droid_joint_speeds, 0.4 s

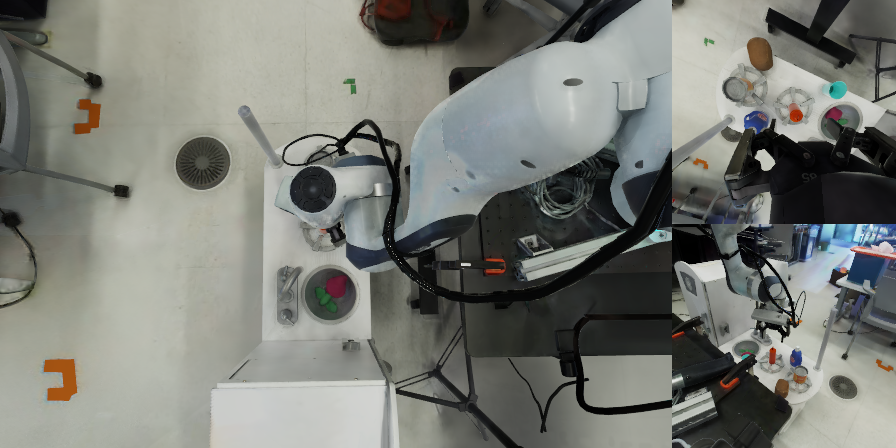R joints 5 60 -1 -98 -3 156 -20, 603 38 181, -5 -4 -100, -45 89 -1, 87. Camera 581 166 1035, 0 -13 -99, -100 -3 0

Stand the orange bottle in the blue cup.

[0.01, 0.09, 0.01, 0.09, -0.01, 0.00, -0.01, 0.00]
